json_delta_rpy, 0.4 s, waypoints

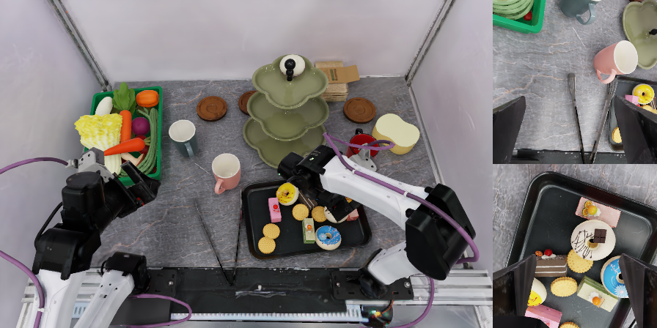R 210 -220 128, 37 -57 -73, -87 -50 -4, 89. L 176 267 230, 83 -8 -55, 22 -87 45, 92. Camera -167 -26 940, 50 5 -86, 2 -100 -5

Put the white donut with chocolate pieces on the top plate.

{"right": {"position": {"x": -5.4, "y": -12.7, "z": -19.6}, "rotation": {"roll": -2.9, "pitch": 1.6, "yaw": 0.4}}, "left": {"position": {"x": 0.1, "y": 0.1, "z": 0.3}, "rotation": {"roll": 0.0, "pitch": -0.1, "yaw": 0.0}}}
